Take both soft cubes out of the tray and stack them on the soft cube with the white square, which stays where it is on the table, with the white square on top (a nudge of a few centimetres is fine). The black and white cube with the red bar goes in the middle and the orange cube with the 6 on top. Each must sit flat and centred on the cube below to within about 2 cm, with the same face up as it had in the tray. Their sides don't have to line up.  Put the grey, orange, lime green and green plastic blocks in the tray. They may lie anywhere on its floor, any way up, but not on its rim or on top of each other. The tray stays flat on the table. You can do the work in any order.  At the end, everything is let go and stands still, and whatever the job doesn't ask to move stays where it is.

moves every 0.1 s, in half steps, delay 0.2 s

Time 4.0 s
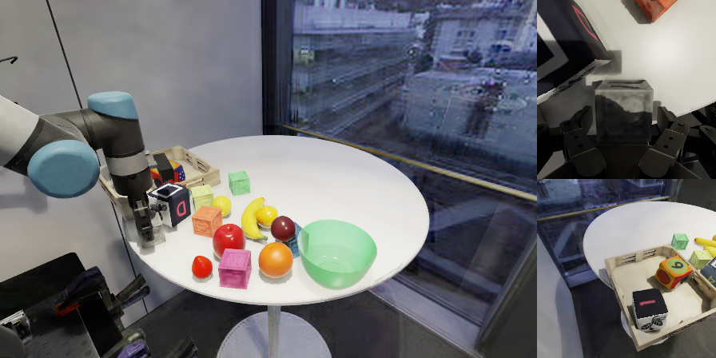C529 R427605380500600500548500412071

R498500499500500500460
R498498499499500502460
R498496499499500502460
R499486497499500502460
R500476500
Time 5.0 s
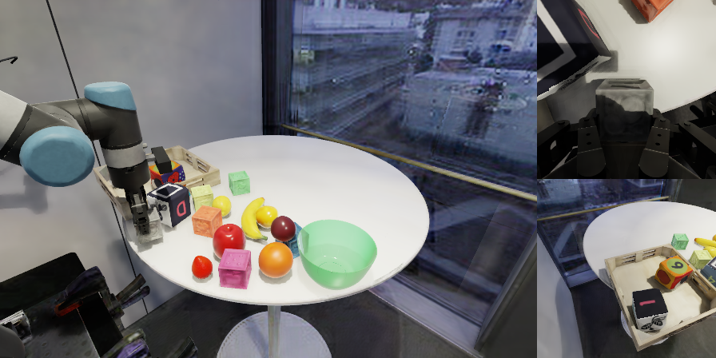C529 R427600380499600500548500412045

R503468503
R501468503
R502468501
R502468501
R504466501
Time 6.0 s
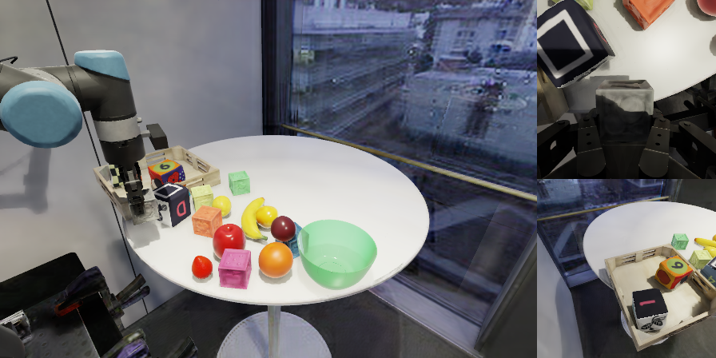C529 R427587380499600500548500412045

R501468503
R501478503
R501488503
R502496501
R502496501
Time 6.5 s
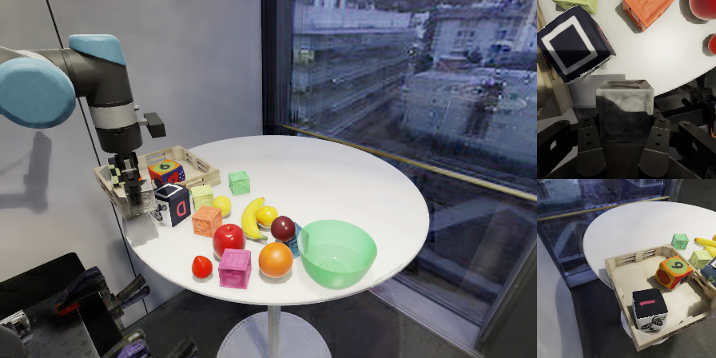C529 R427581380499600500548500412045

hold
hold
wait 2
R497498518501494498490
R485494567501478498490
R462494629500456500490
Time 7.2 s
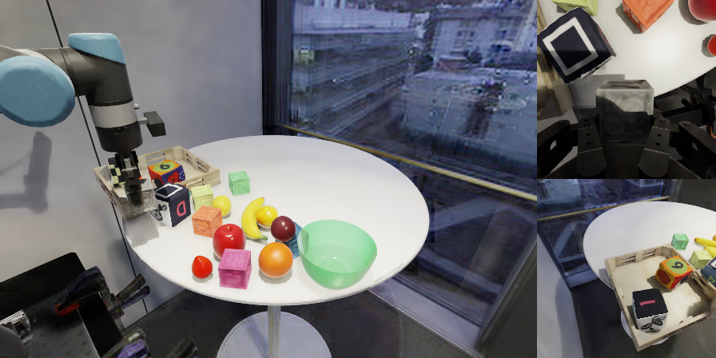C529 R427581380499600500548501412045

R430502679498442499490
R401516693498438499490
R387524673500446500490
R410524618500462500490
R453514555500482500490
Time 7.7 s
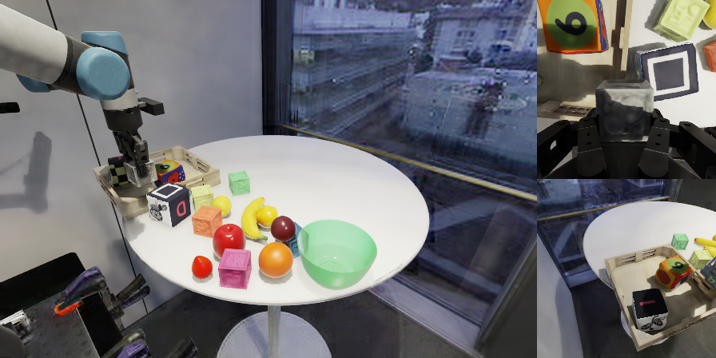C529 R414581412500600500576500435045

R489506513
hold
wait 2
R498514499
R499524497
R499532497
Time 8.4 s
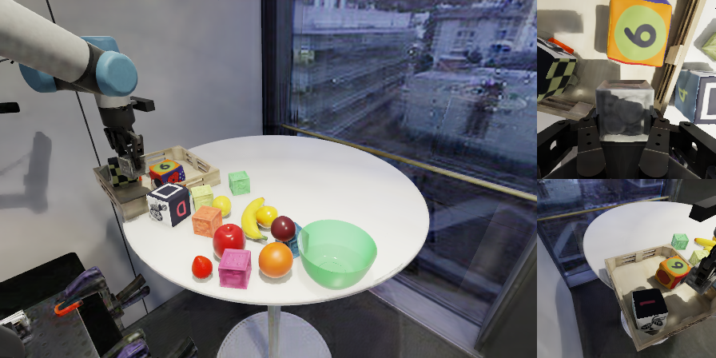C529 R405583423500600500583500445045

R499532497
R499532497
R500534496
R500534496
R500534496
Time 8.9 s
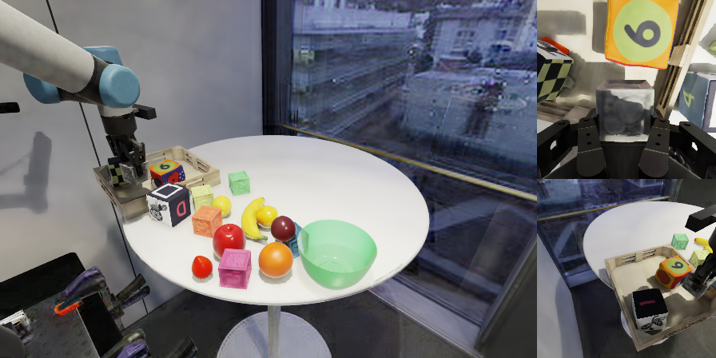C529 R405589423500600501583500445045

R499534497
R497534497
R498536495
R498534495
R500534496
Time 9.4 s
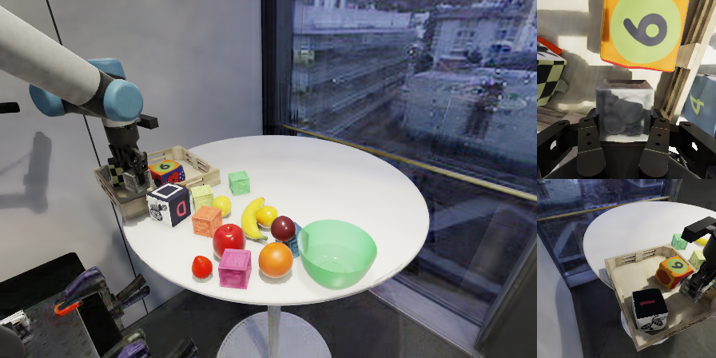C529 R405595423500600501583500445045

R499534497
R498532495
R498528495
R498520495
R499516497
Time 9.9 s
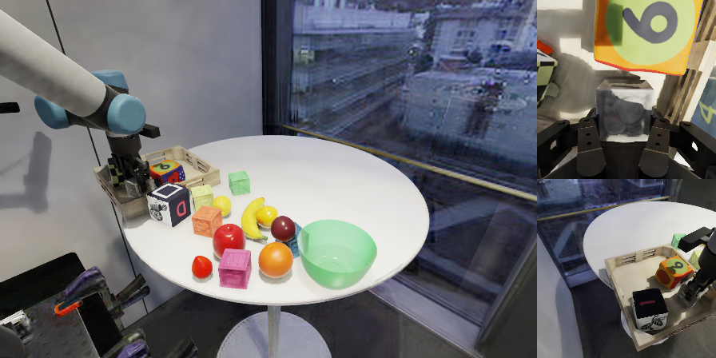C529 R405602423500600501583500445045

R499510497497500501520
R498508495497500501520
R498504495500500500520
R499504497500500500514
R499492497
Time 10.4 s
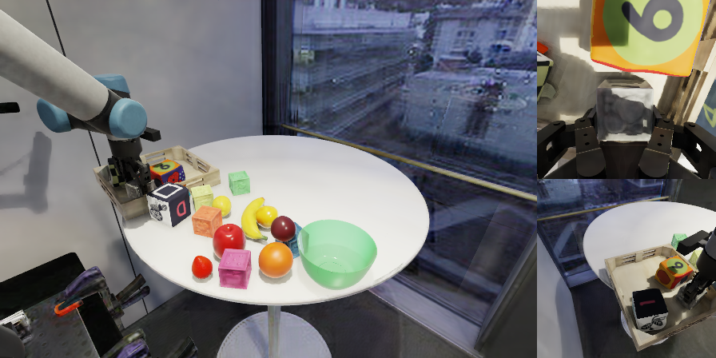C529 R405603423500600500583500445057

R499480497
R500470500
R501468503
R501468503
R500468500
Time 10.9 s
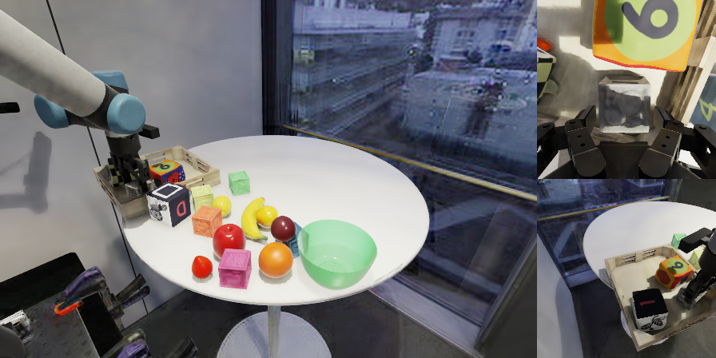C529 R405600423500600500583500445065

R500468500
R502466501
R501466503501482498507
R501466503501466498507
R501466503502458501506
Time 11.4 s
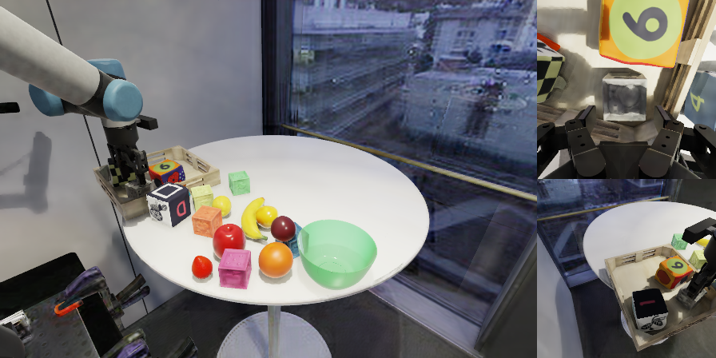C529 R405594422500600499584500446065

R501466503502464501500
R501476503502478501500
R501488503501490498500
R502494501
R502496501
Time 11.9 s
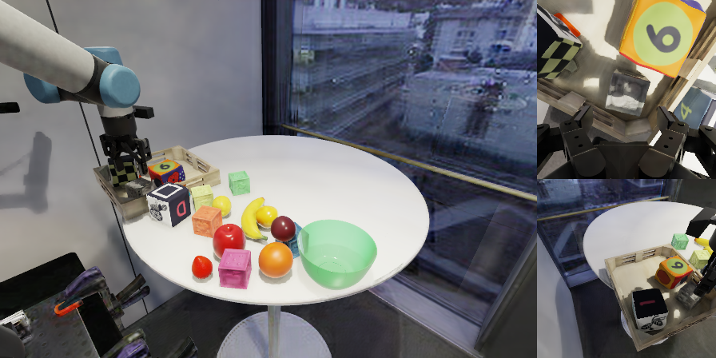C529 R405589422499600500595500468072

R500496500
hold
hold
hold
hold
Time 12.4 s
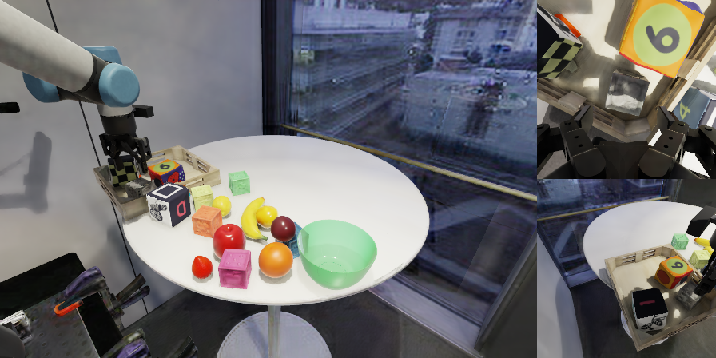C529 R405588423500600500595500468072

R519500496
R565500482
R630502457
R680504427
R704506398
R699506376
R676504370
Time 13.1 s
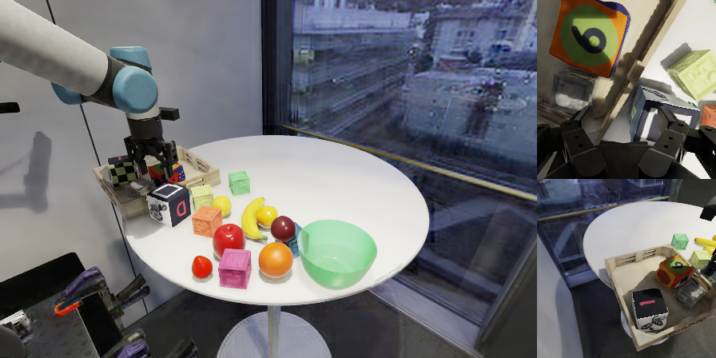C529 R434588412500600500595500468072

R634504384
R582504418
R535504460
R506502489
hold
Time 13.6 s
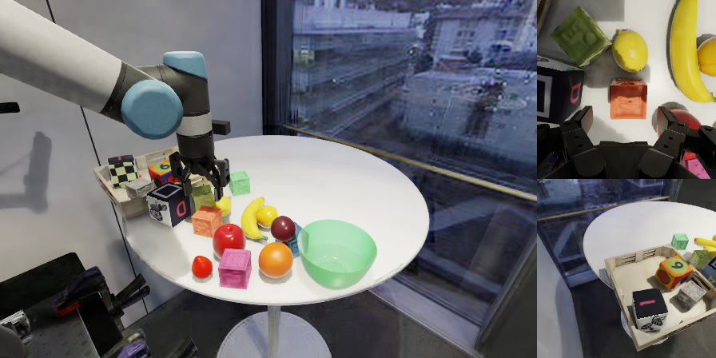C529 R461589390500600500595500468072

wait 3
R498514499
R498524499500498500500
R498534499
R498534499
R498536499
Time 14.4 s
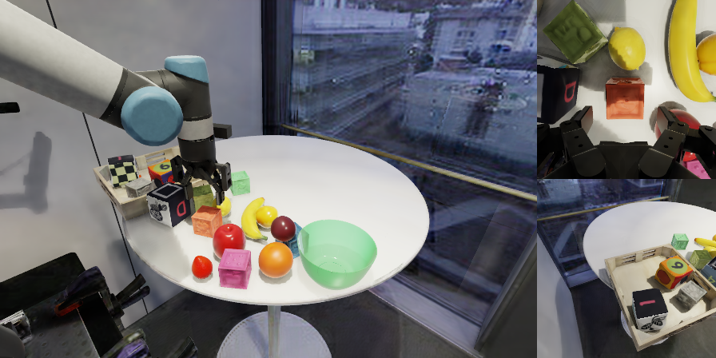C529 R461591390501600500595500468072

R498536499
R498538499
R498538499
R498538499
R498538499
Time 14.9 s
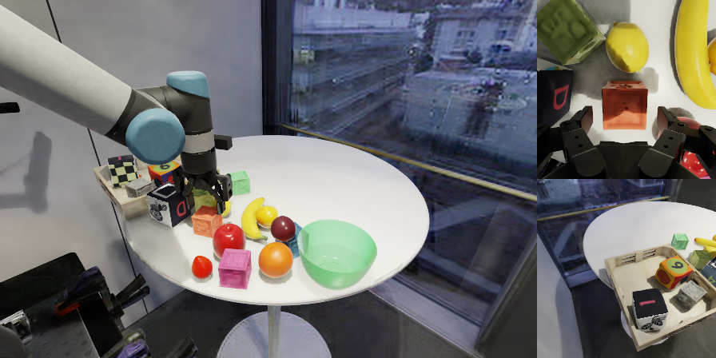C529 R461599390501600500595499469072

R498532499
R498528499
R498518499
R498516499
R498508499499498502460
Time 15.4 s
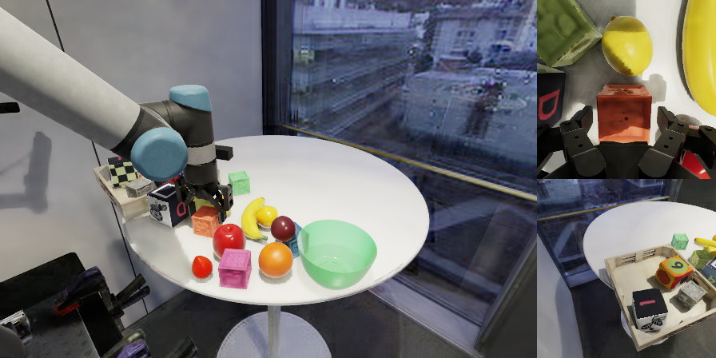C529 R461604390501600500595499469072

R496506499499498502460
R496502499499498502460
R500500500500500500460
R500498500500500500460
R500496500500500500460
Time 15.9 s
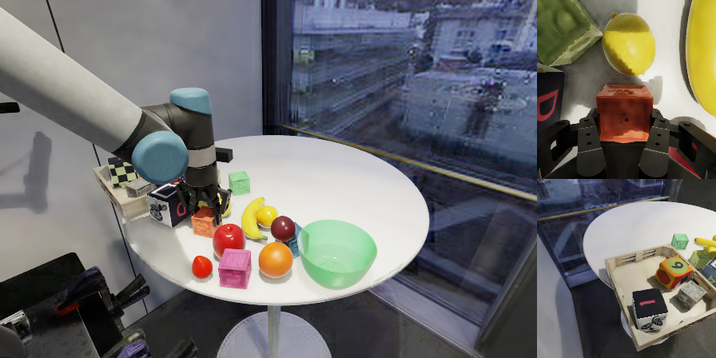C529 R461605390500600500595500469045

R500486500499500502460
R500478500
R502470501500516500490
R502470501501534498490
R502468501501542498490
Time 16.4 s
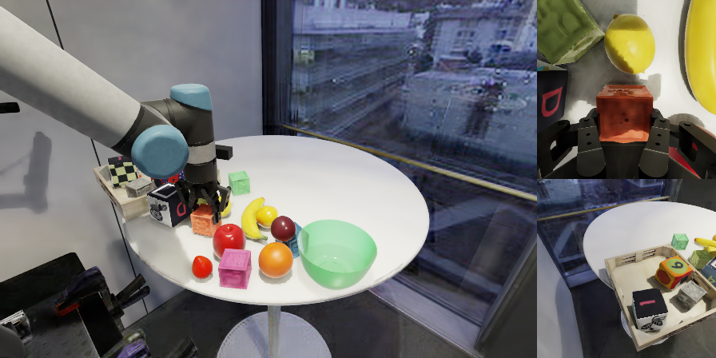C529 R461603389499600500595500468045

R502468501500536500490
R504466501500520500490
R503468503500508500490
R503468503
R504468501
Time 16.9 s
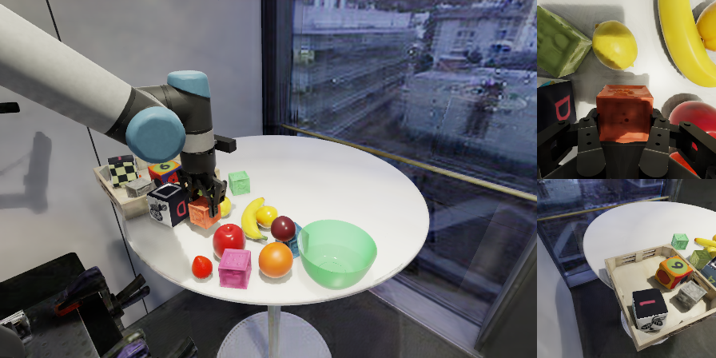C529 R461596389499600499585500447045

R504466501
R504466501
R504466501
R504466501
R504468501
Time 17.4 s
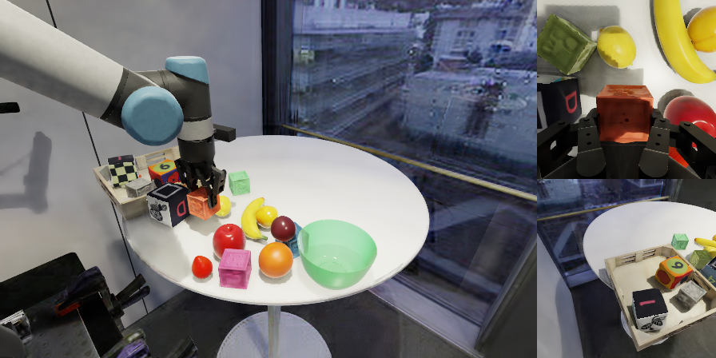C529 R461590389499600499585500447045

R504468501
R504478501
R504486501
R502496501
R502496501
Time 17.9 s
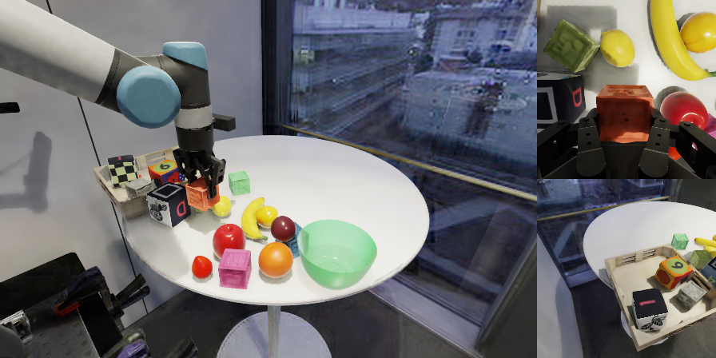C529 R461585389499600499585500447045

hold
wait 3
R500496517
R497490565
R484484631
R460484696500502500490
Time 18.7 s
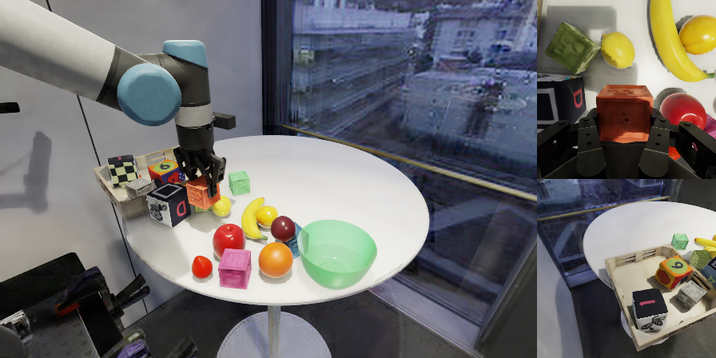C529 R461583391500600500585500447045

R425488737
R387498759
R354508750
R336516722
R347520671500502500490
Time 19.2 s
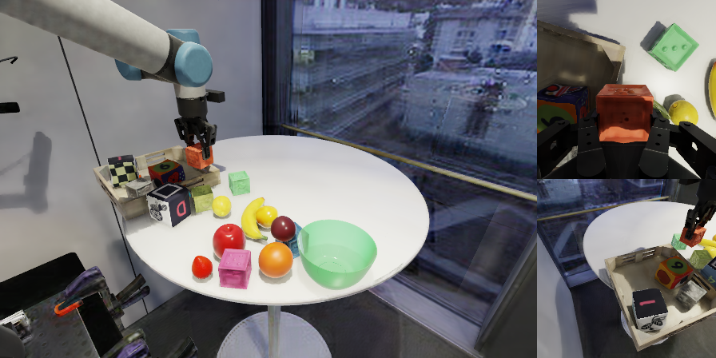C529 R447580438500600500584500446045

R393518607
R448514547
R486508510
R496508499
R498508499
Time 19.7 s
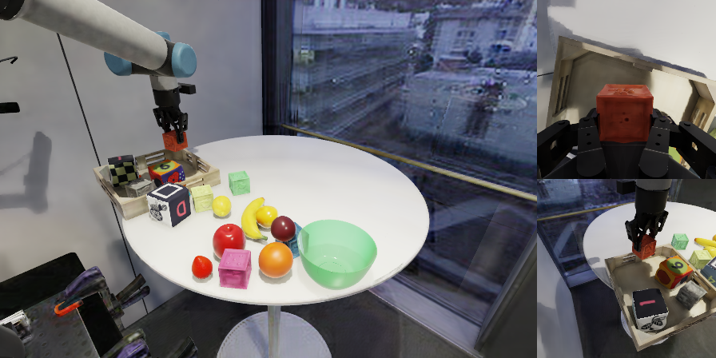C529 R422582468500600501584500446045

R498508499
R498508499
R498506499
R498504499
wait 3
R499512497
R499524497
R501532498
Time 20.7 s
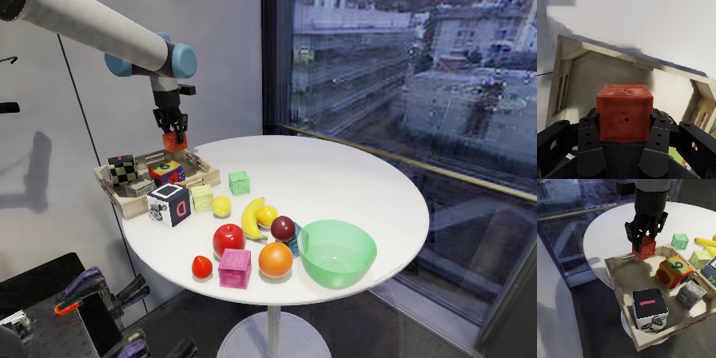C529 R422583468500600500584500445045

R500530500
R500530500
R500530500
R501532498
R501530498
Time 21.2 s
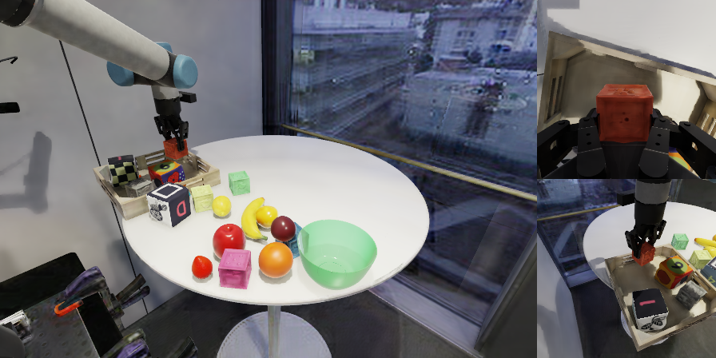C529 R422590467500600500584500445045

R501530498
R500530500
R500532500
R502532501
R502532501
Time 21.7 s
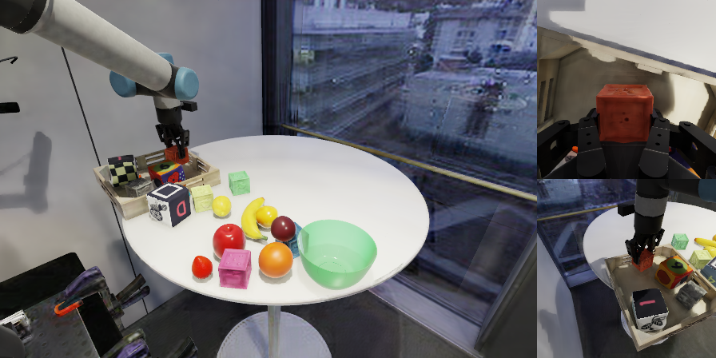C529 R422596467500600500584500445045

R501530498
R501520498
R501516498
R502516501
R502514501
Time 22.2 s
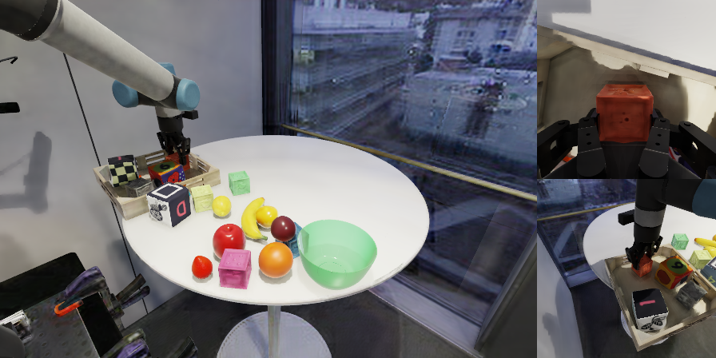C529 R422602467500600500584500445045

R502510501
R500504500500500500520
R501502498500500500520
R501500498500500500520
R503500499500500500514
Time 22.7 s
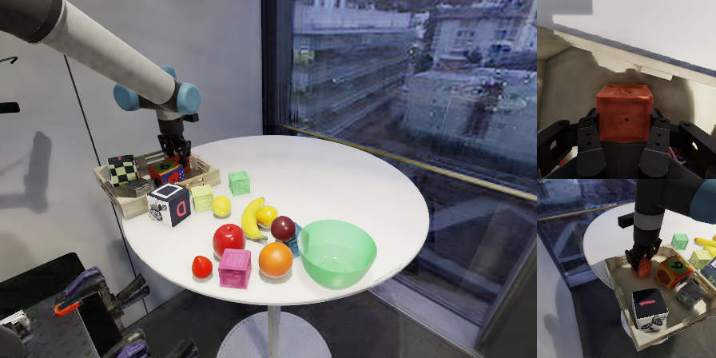C529 R422604467500600500584500445048

R502490501
R502480501
R501472503
R501468503
R501466503
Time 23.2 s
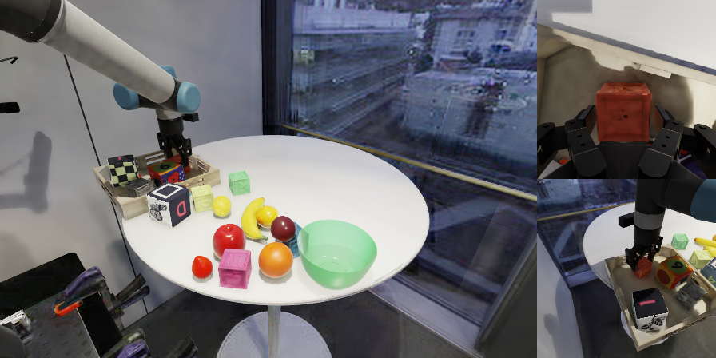C529 R422603467500600500584500445065

R501464503
R502462505500500500507
R502462505500500500507
R503472503503500499506
R501482503
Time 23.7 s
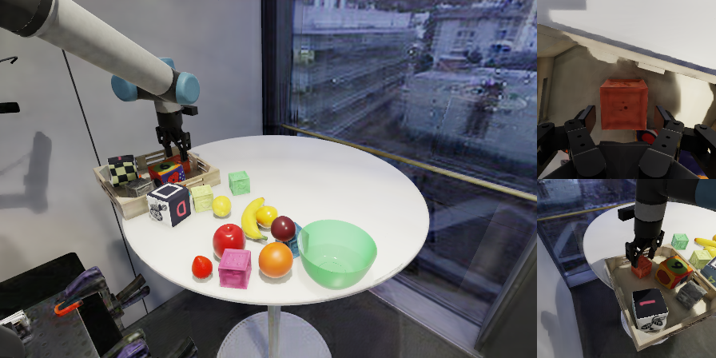C529 R422598467500600499584500445069

R501490503
R501490503
R501490503
R501494503
R501496503
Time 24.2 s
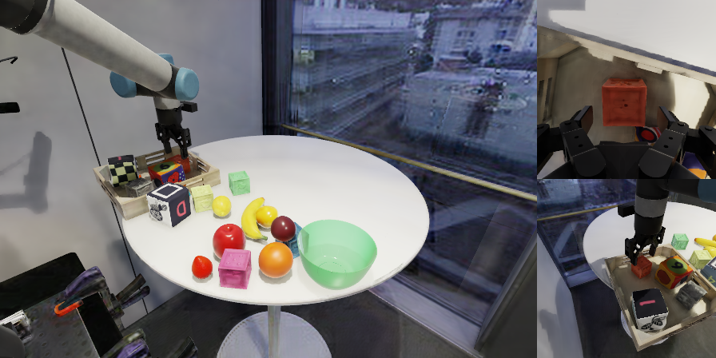C529 R422595467500600500584500445072

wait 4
R537500488500512500500
R624500455500540500500
R724502405499572502500
R775504361499592502500
R682504398499562502500
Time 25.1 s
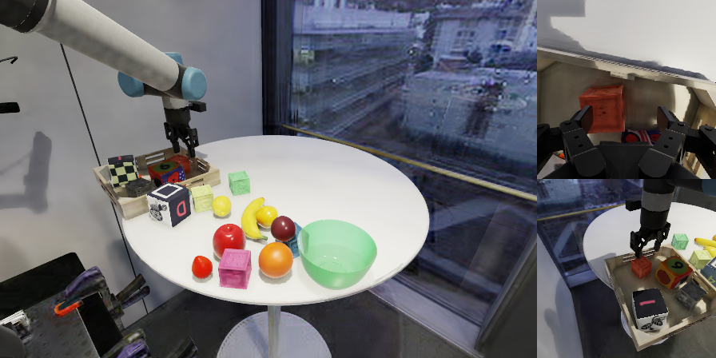C529 R435595463500600500575500434072

R648504398500556500500
R600504422500540500500
R582504435500532500500
R520504482500508500500
R497504497
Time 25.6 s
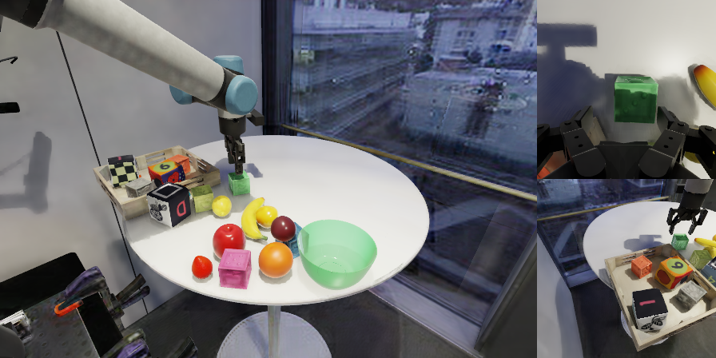C529 R476595439500600500535500406072

R497504497
R497504497
R499504497
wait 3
R499512497
R500522496
R499532497
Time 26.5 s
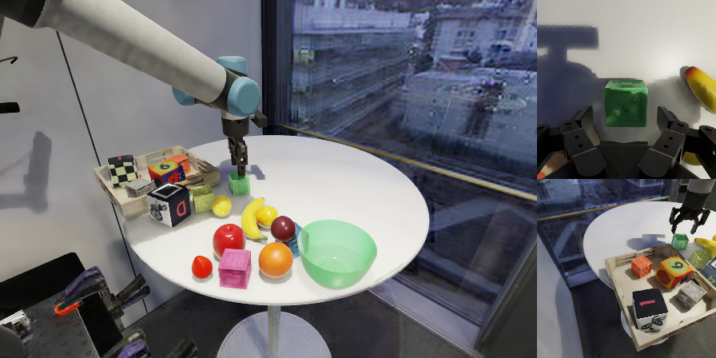C529 R477595438500600501533500406072

R499536497
R498538499
R498538499
R500534500
R498530499
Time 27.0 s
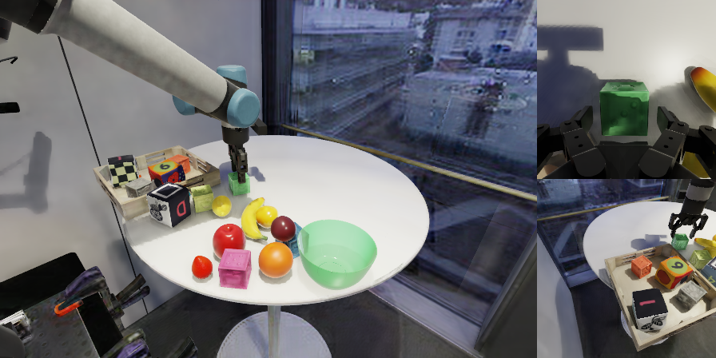C529 R477601438501600501533501406072

R498522499
R498516499
R498510499497500501460
R498508499497500501460
R498506499497500501460
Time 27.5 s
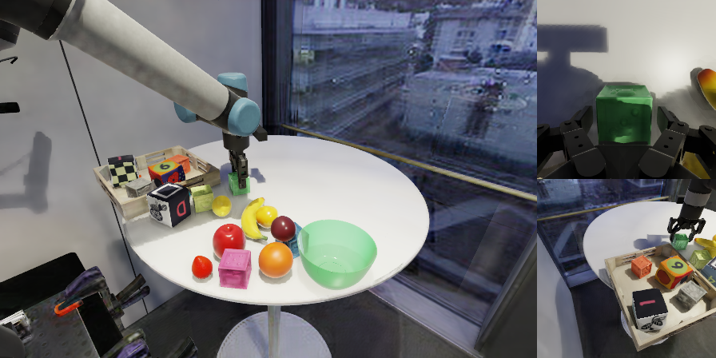C529 R477605438500600501533500406070

R500504500499500502460
R500500500500500500460
R498496499500500500460
R497486501500500500460
R498478499
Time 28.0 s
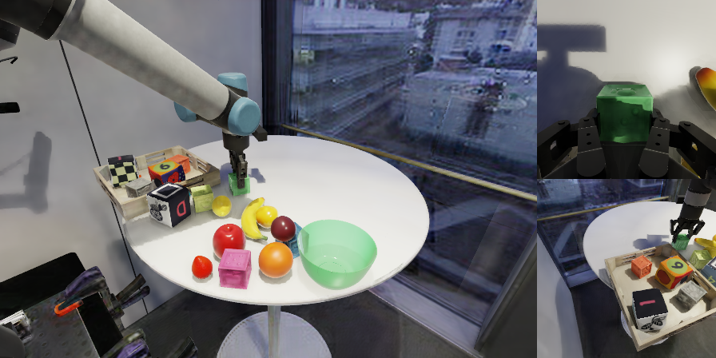C529 R477605437500600500533500406045

R499472502
R501468503
R501466503
R501466503
R501466503
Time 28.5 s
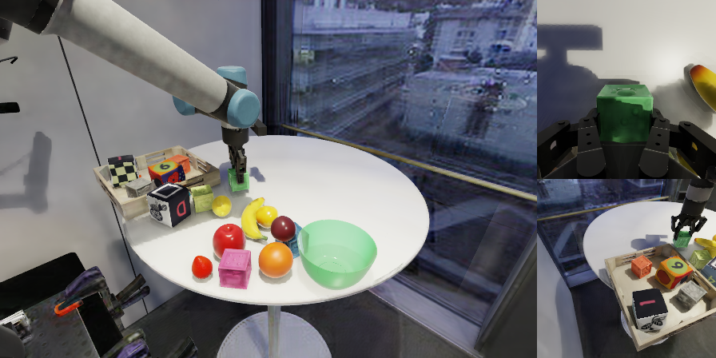C529 R476600437500600500533500406045

R503464503
R503464503
R501464503
R501466503
R501466503
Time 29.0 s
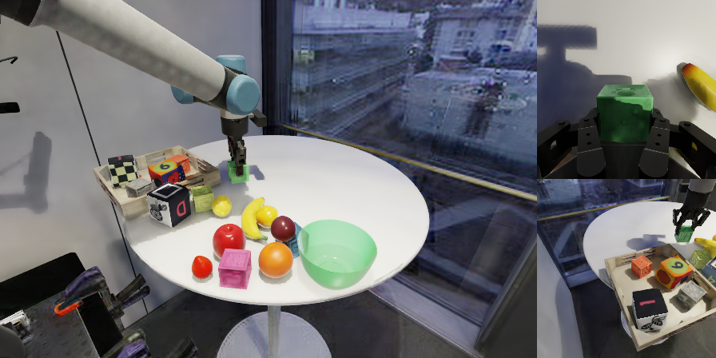C529 R476594437500600500533500406045

R503476503
R503484503
R503492503
R503494503
R501494503
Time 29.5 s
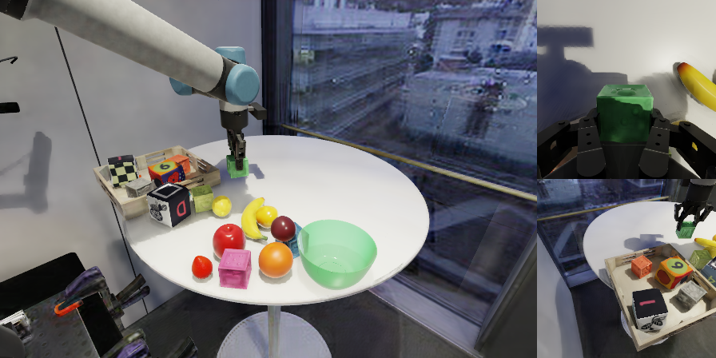C529 R476589437500600500533500406045

R501494503
R501496503
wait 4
R455496523499484502490
R353486571499454502490
R260476602500428500490
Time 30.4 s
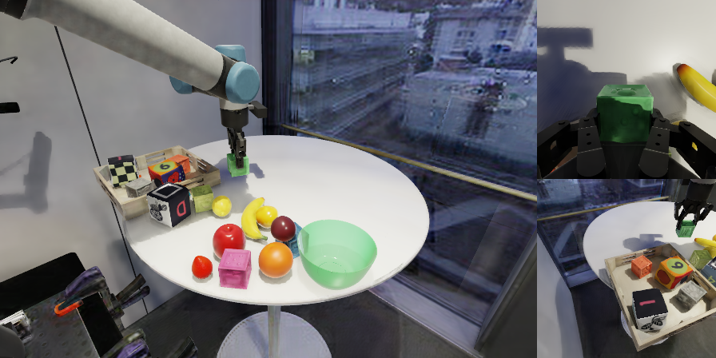C529 R476588438500600500534500406045

R271476584500432500490
R372488539500462500490
R465498508500490500490
hold
hold
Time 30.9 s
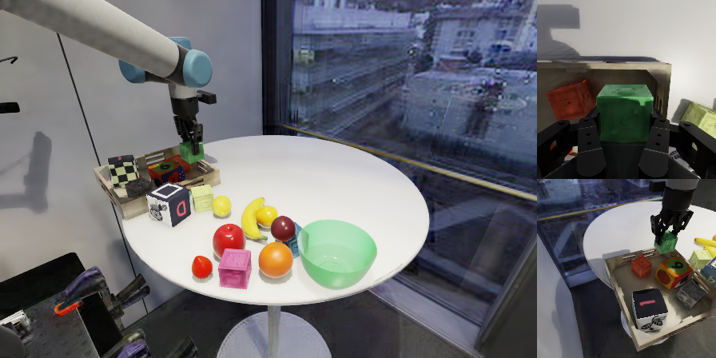C529 R439585453500600500567500426045

hold
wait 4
R498512499
R499522497
R499532497
R500536500
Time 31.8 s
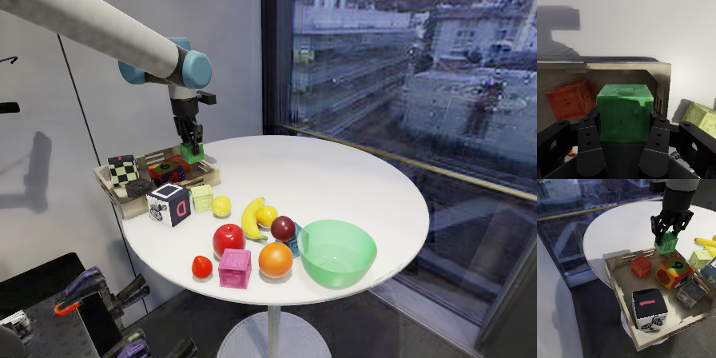C529 R439586452500600500566500425045

R500538500
R498538499
R499538497
R498540499
R498540499
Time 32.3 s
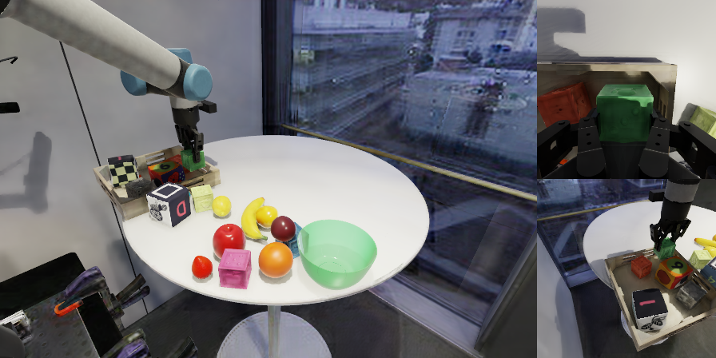C529 R439592452501600501566500425045

R498542499
R498540499
R498540499
R498528499
R498526499
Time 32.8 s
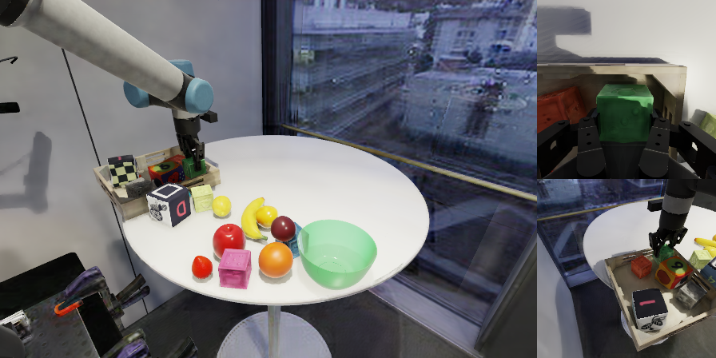C529 R439599452501600501566500425045

R498524499
R498524499
R498518499
R498512499499500502520
R499510497499500502520
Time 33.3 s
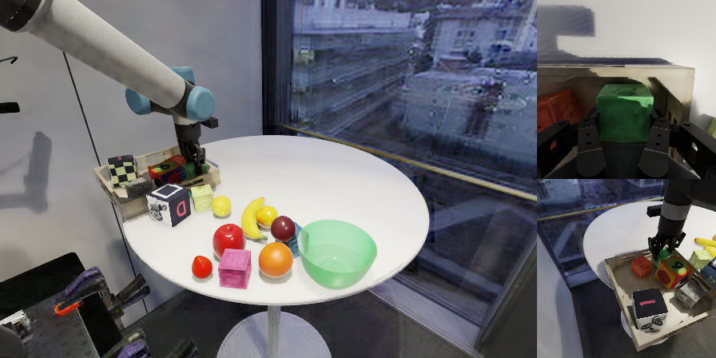C529 R439603452501600501566500425045

R499510497499498502520
R498508499497498501514
R498498499
R498484499
R500474500
